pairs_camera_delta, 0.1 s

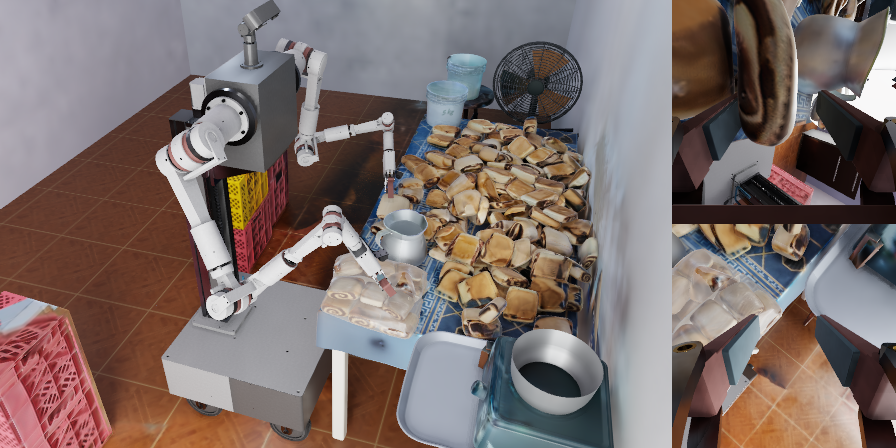R 139 169 1615, 47 61 64, 36 53 -77, 50. L 209 -94 2285, -1 94 -35, -1 -35 -94, 60. Base. Head 0 52. Camera 1324, 0 -83 -56

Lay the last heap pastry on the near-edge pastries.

R: position x=+0 y=+0 z=+0 rotation rx=+0.0 ry=+0.0 rz=+0.1 grip=+1 | L: position x=+1 y=-1 z=+0 grip=+1 | base forward=+0 left=+0 turn_left=+0.0 | head pan=+0.0 tilt=-0.2
